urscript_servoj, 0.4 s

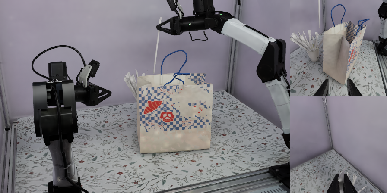R joints 29 120 137 -28 -26 -1, 478 -50 445, 57 80 -16, 81 -59 -6, 5. L joints -5 70 49 -8 65 21, 293 218 271, 29 -93 -21, -95 -31 8, 28. Camera -772 430 721, 87 -29 -40, -32 -95 0
servoj([0.5030, 2.0863, 2.3946, -0.4904, -0.4492, -0.0150]) # right
rq_move(242) # right
servoj([-0.0890, 1.2248, 0.8623, -0.1426, 1.1259, 0.3687]) # left
rq_move(175) # left

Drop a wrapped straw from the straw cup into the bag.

servoj([0.5928, 1.8795, 2.2159, -0.3972, -0.4189, 0.0527]) # right
rq_move(247) # right
rq_move(177) # left
